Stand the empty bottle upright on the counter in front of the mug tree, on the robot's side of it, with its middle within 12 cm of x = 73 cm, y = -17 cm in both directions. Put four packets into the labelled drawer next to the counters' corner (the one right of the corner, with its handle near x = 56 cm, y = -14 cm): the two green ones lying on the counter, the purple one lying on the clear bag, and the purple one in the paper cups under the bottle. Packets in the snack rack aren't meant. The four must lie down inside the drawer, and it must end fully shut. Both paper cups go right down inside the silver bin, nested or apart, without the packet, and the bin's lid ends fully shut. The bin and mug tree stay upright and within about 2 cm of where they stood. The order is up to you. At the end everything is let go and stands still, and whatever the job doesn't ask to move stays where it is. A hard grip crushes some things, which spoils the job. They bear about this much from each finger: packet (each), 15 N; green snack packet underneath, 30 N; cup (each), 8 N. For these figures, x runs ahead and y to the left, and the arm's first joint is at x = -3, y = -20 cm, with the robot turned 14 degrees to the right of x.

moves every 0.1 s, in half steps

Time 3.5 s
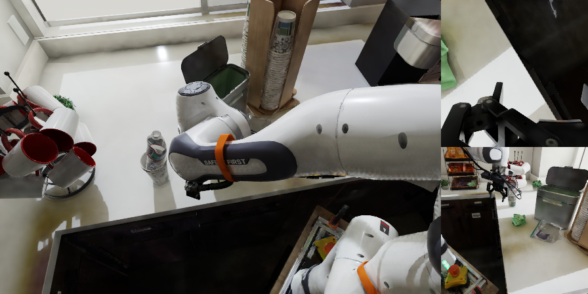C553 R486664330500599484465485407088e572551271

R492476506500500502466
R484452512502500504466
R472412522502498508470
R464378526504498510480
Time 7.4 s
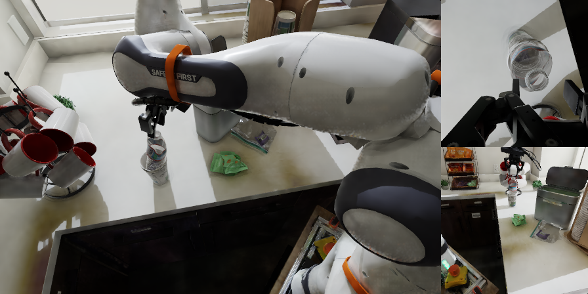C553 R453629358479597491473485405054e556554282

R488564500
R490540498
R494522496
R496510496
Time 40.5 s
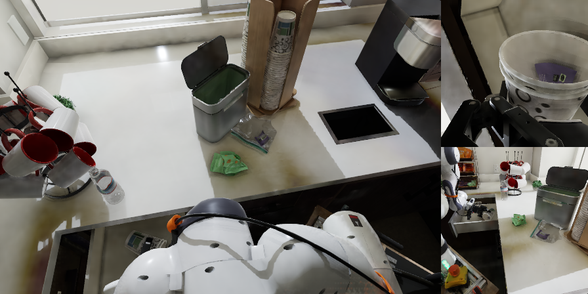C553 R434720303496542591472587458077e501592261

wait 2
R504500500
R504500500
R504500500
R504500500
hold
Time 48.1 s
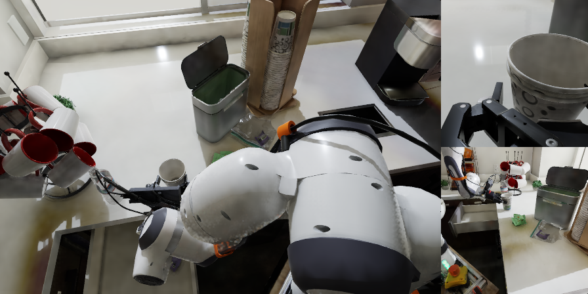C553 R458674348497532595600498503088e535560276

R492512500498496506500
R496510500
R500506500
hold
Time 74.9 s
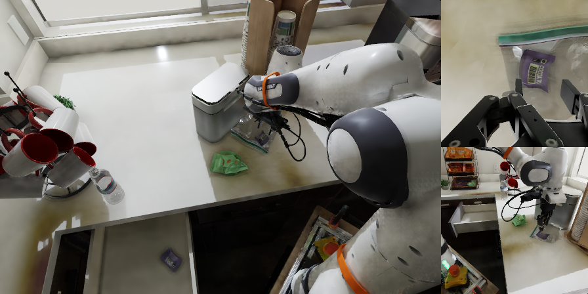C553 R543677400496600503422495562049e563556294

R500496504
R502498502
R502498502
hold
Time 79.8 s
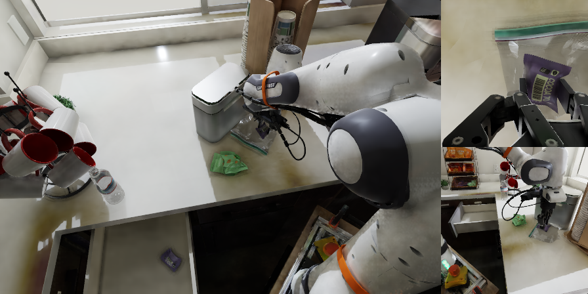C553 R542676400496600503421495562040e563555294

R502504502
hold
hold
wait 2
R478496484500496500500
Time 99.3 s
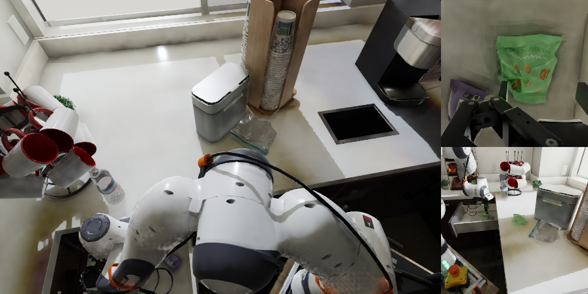C553 R409723290482598498403482486083e508584280

R516340496502474494510
R522328494502468492500
R530328492502464492500
R534332492502462490500
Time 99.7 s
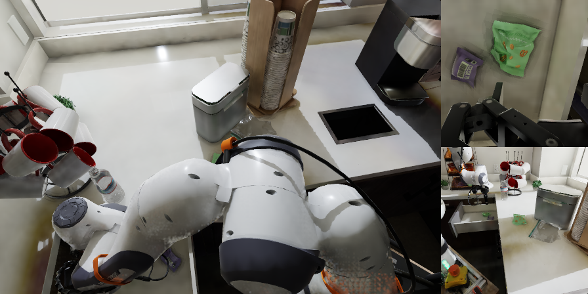C553 R407702291483599498405483473088e516574279

R548344508502458490500
R560352522502454490500
R586384551502454490500
R607412569502456490500
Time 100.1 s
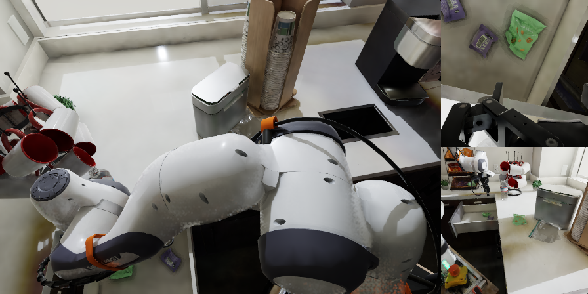C553 R413677296487599498415488449088e529564279

R627450581500458492500
R639474583500460492500
R645488581500462492500
R645490579500464492500
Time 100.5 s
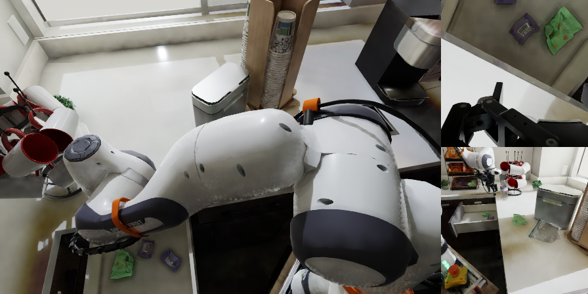C553 R429673313491600498427492433088e539559281

R645488579500466494500
R643486579500466494500
R643484579500464494500
R641484579500464494500
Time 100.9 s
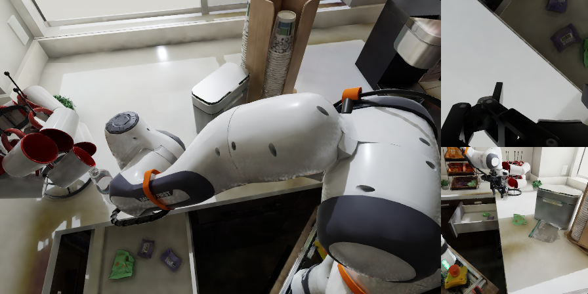C553 R445673327493600498438495422088e546556281

R639484579500464496500
R637484577500466496500
R635486577500466496500
R633486577500464494500
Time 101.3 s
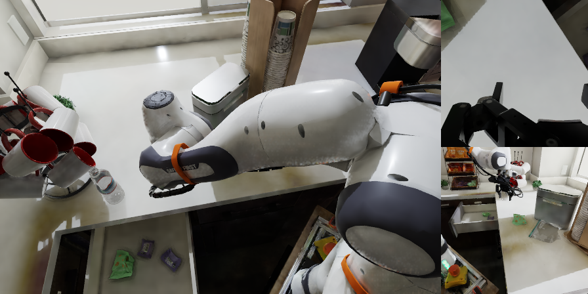C553 R465671344496600499455497411088e554554281

R631486577500464494500
R631486579500464494500
R629488581502464494500
R627488579502464494500
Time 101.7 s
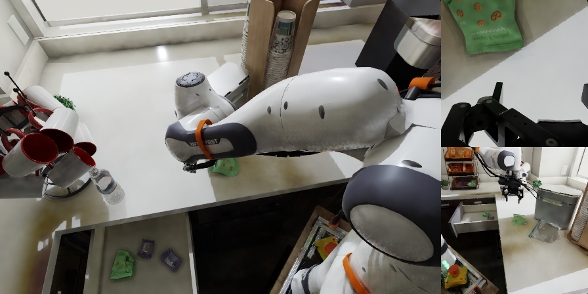C553 R480670358497600499469498405088e558553282

R613494567502468494500
R602502555502472494500
R570516529502480496500
R542528508500486496500
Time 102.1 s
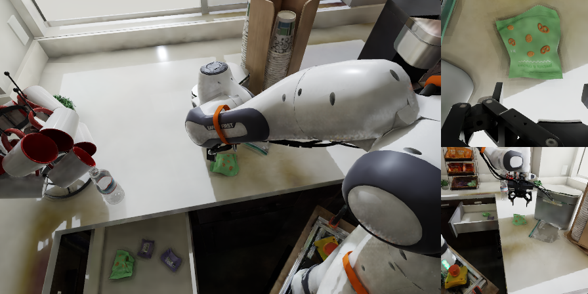C553 R495671370499600500483500401088e561553284

R520526496500492498500
R510520494
R508512496
R508506496
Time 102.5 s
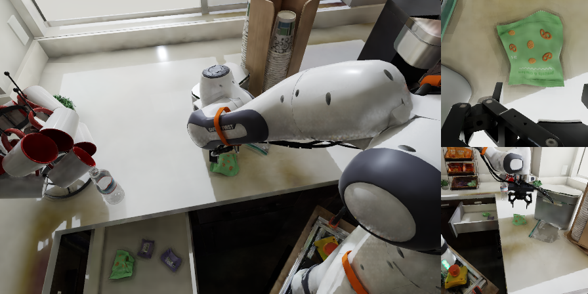C553 R496674370500600499485499401088e560553284

R508504496
R506502496
R506500496
R506498498
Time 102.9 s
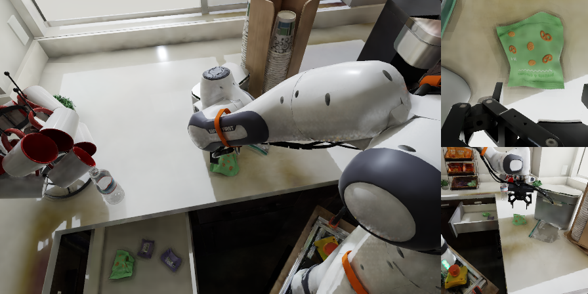C553 R497674369500600500486500401088e560553284

R504496498
R502496498
R500494496
R500496496
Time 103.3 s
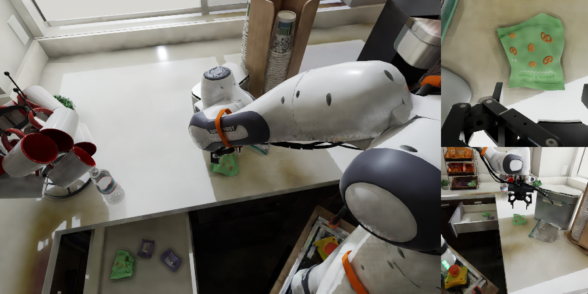C553 R497674369500600500486500401088e560553284

R500496496
hold
hold
hold
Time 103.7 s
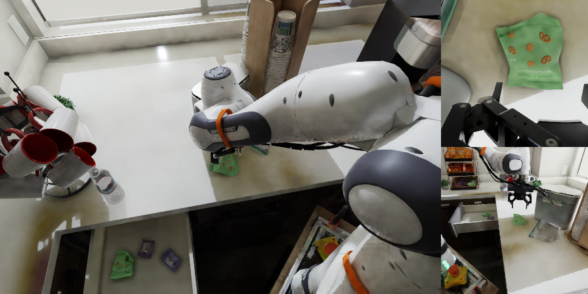C553 R497674369500600500486500401088e561553284

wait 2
R498520502
R498538502
R496556504500498498500
R494570506
R494576508
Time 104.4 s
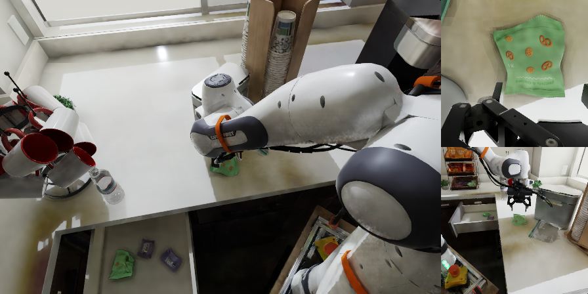C553 R498680368500600500486500401088e559554285

R492576510
R492566510
R492556510
R492546508
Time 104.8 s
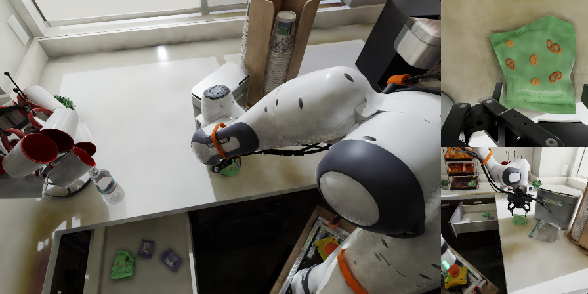C553 R498688369501600501487501401088e555555289

R492540508
R490528506
R490520506
R490514506
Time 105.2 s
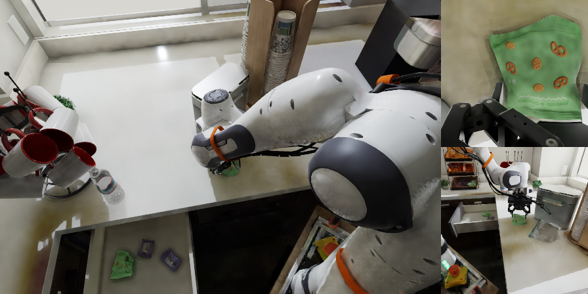C553 R498691369502600501487501401088e553556291

R490510506
R492510506
R492510506
R494508506498500502484
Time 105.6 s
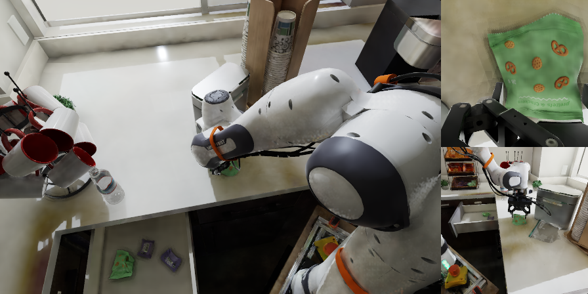C553 R497692369501600500487500401086e553557291

R494504506500500502484
R496500506500500500487
R498498502
hold
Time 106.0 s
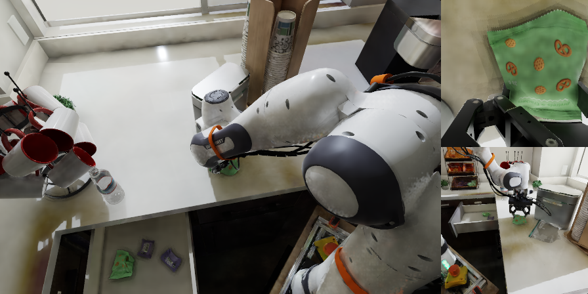C553 R497693370500600500487500401072e552557292

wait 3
R500482498
R500466498
R502440498
R504420494
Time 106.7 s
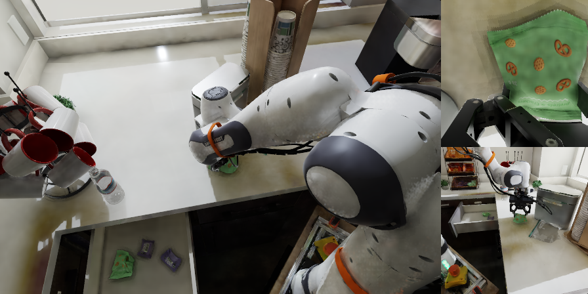C553 R496690371500600500487500401072e553557291

R506418492
R510424490
R512448490
R514470490
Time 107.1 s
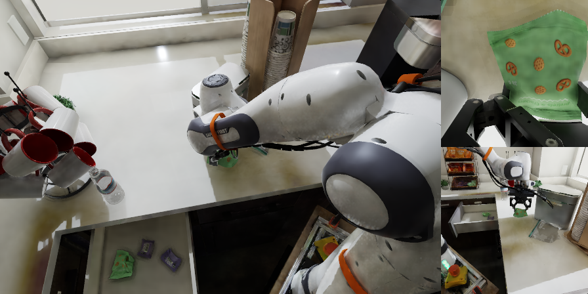C553 R495680370499600500487499401072e557555288

R514484492
R514492492
R514492492
R514492492
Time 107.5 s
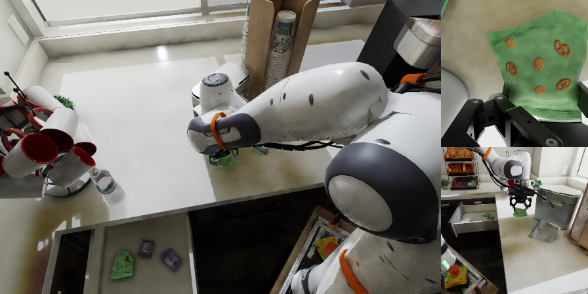C553 R495680370499600500488499401072e557554287

R512492494
R508492494
R506494494
R504498494
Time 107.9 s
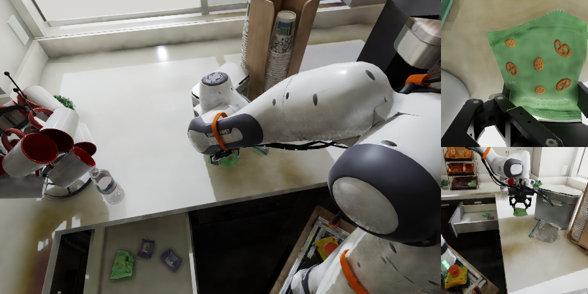C553 R496679370501600500487500401072e558554286

R504502496
R502502498
hold
hold
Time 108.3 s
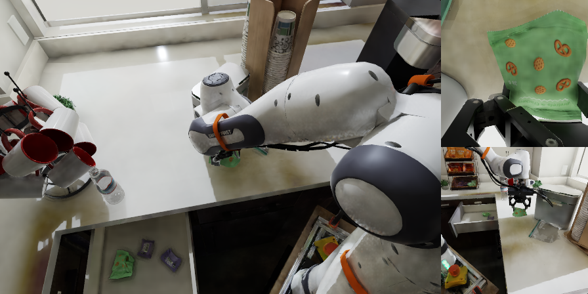C553 R497679369501600500487500401072e558554286

hold
hold
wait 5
R482498478500506502500
R466494454500510502500
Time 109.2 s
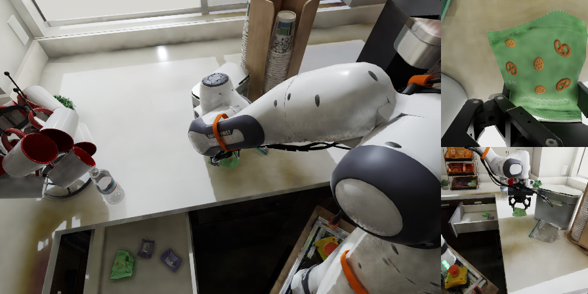C553 R496679368501600500485500401072e558554285

R445488416500520502500
R429482387500526500500
R423480369502528500500
R425478361500530500500
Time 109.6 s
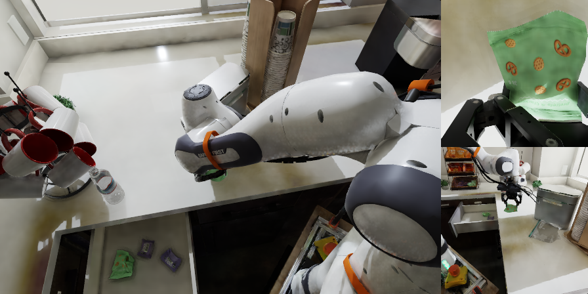C553 R484677353500600500473500404072e559553281

R429480361500532500500
R433484365500534500500
R433490365498534498500
R433496367498534498500
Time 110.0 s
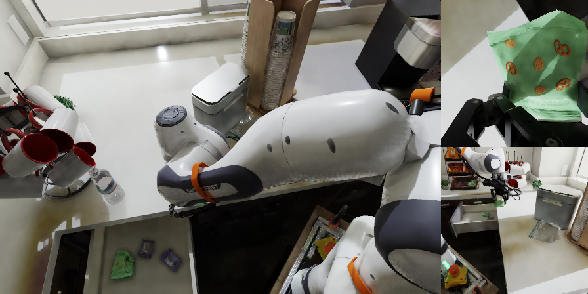C553 R473675335499600501459500409072e561552276

R431500367498534498500
R429504367498534498500
R429506367498534498500
R425508369496534498500
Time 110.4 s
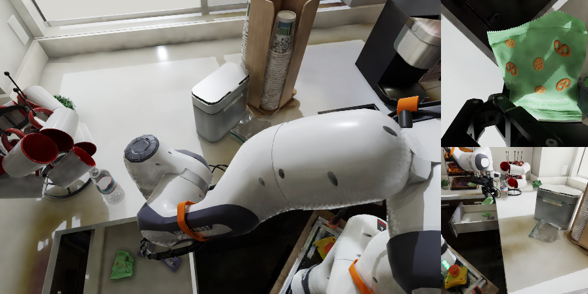C553 R461674312499600502443501418072e559552272

R419510371496534498500
R411514373496534496500
R407516373496534496500
R405518373496534496500
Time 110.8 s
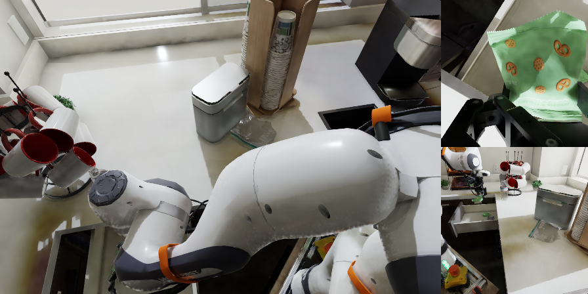C553 R449675292498600502429500429072e554553271

R405520373496534494500
R405520373496534494500
R407534377496532494500
R407548379496532494500
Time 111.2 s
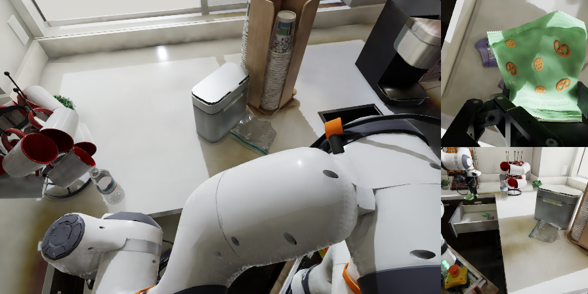C553 R437676272497600502418499442072e545556271

R423586401496526492500
R435620421496522492500
R450650454496514494500
R464668476496508496500
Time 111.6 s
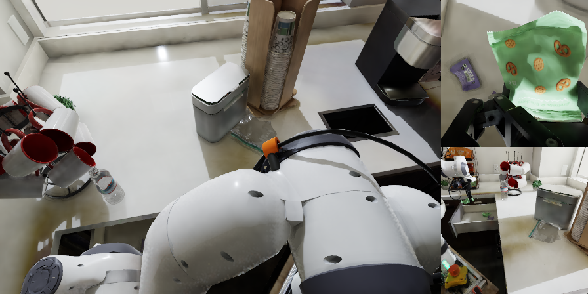C553 R430691260499600502413500450072e531562271

R474674492496504498500
R478674498
R480660498
R480648496
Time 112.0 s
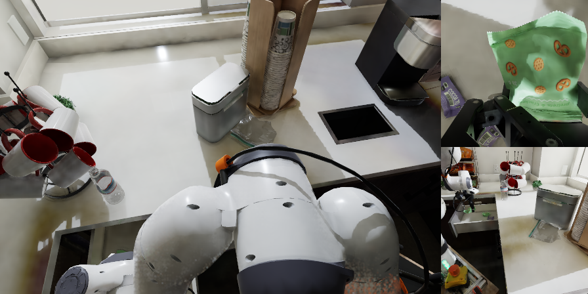C553 R430715260500600501413500451072e518572273

R480622496
R480602496
R480580496
R482564498
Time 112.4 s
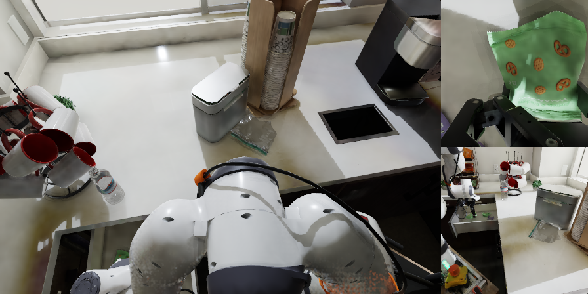C553 R429729260500600500413500451072e510580273

R484544498
R486530498
R488520498500502498514
R490514498500502498514
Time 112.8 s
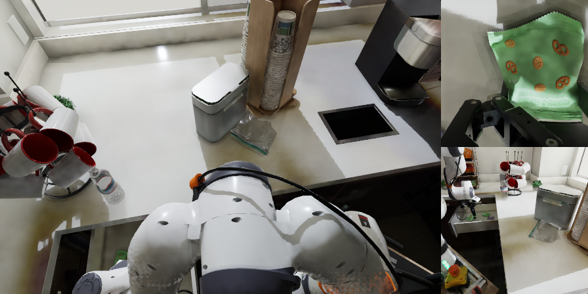C553 R428732260500600500413500451079e508583273

R492512498500502498511
R498510500
R500508500
R502504502
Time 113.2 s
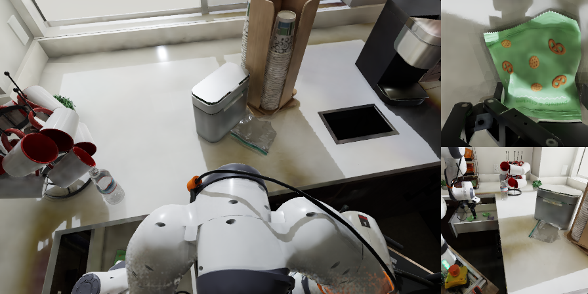C553 R427734260500600500412500452086e507584273

hold
R504496500
R504496500
R504496500
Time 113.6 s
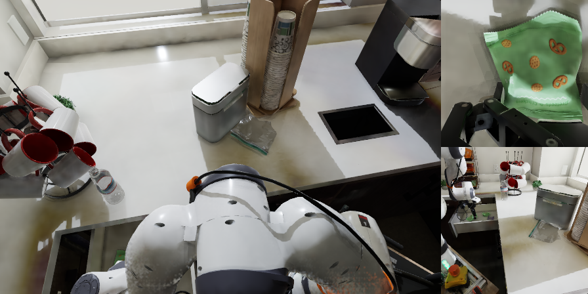C553 R427734260501600500412501452086e506585273

R504496500
R502496500
R502496500
R502496500
R502496500
R502468500
R502438500
R504394494
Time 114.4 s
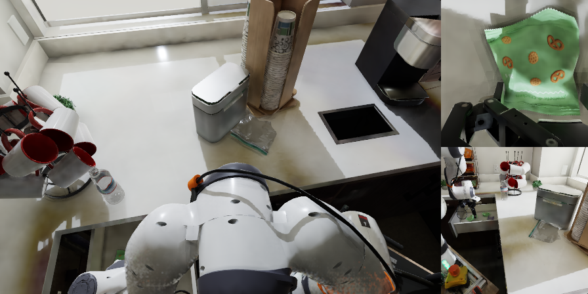C553 R426730260501600501412501452086e508582273

R508360484
R516340474
R526330468
R534344448500504502460
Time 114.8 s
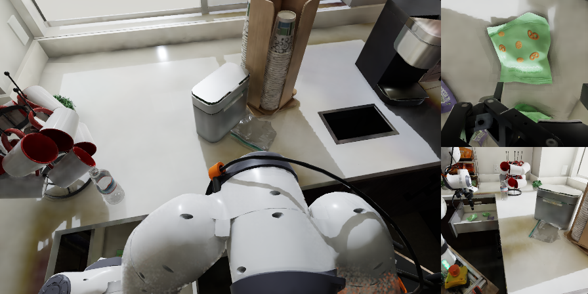C553 R425707257500600503412501453085e518572270

R541360428504508502460
R549408392510518504460
R551448362516526506460
R551484348522530508460
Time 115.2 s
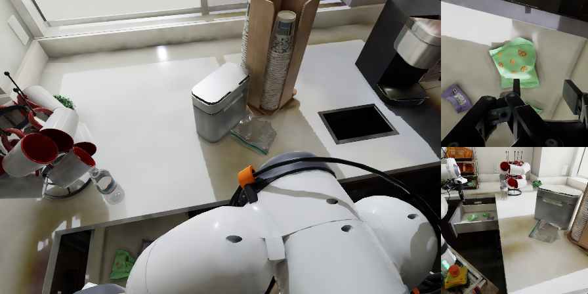C553 R428692244498600508408501460053e527564265

R547502348526532510460
R539528366524532510464
R525548384522530510474
R505580430514522506484
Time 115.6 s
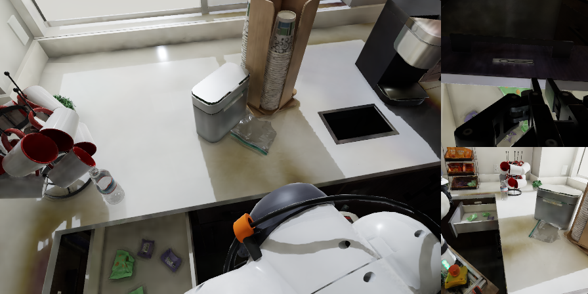C553 R437692221495597522403501475014e529564254

R490606468508512502494
R482606496502506500500
R476594504
R478564498
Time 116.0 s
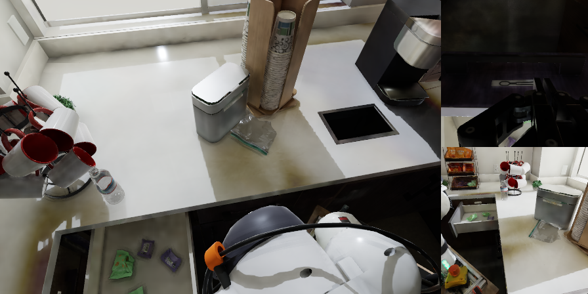C553 R438705218496596527402501481007e522570250

R480536490
R484518486
R486512486
R488512486
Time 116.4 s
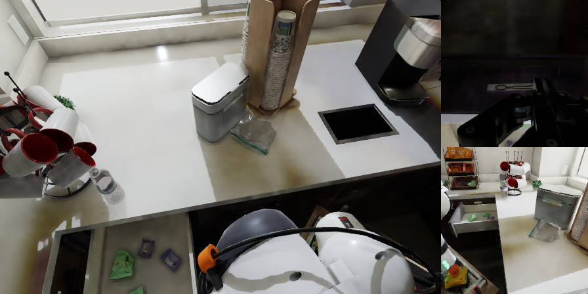C553 R437708218496596527402501482007e520572249

R490514488
R492514490
R494512492
R496508496
